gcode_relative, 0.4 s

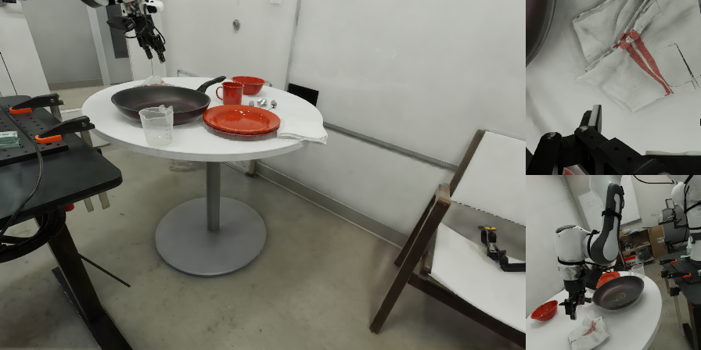R 623 284 127, 29 0 -96, 0 100 0, 89. Camera 24 -753 328, 68 50 -53, 64 -76 10

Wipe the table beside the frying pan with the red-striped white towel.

G91 G1 X-0.5 Y0.0 Z-0.9
